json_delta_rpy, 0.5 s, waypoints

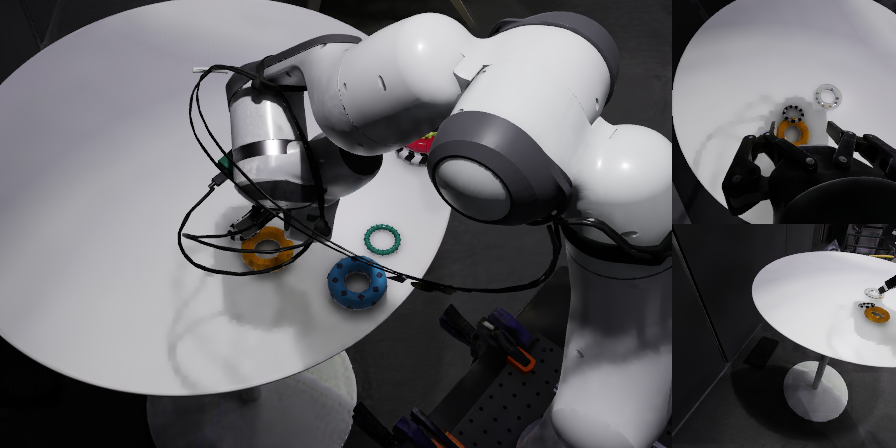R 580 5 111, 55 3 -83, 4 -100 -1, 88. Camera -15 507 1158, 38 -43 -82, -75 -66 1

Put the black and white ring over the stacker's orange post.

{"arm": {"position": {"x": 3.1, "y": 11.9, "z": -24.1}, "rotation": {"roll": -0.5, "pitch": 1.7, "yaw": -8.4}}}
